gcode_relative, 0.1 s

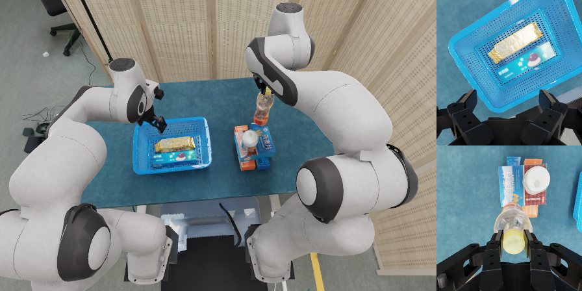R 504 -235 369, 0 -1 -100, -14 99 -1, 27. L 392 222 286, 0 0 -100, -40 -92 0, 85. Camera -120 -35 1100, 47 -1 -89, -1 -100 0

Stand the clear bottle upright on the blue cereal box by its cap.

T1 G91 G1 X-11.4 Y-3.7 Z-1.3 A0.0 B0.0 C0.2 S7.1
T2 G91 G1 X0.0 Y0.0 Z0.0 A0.0 B0.0 C0.0 S84.8
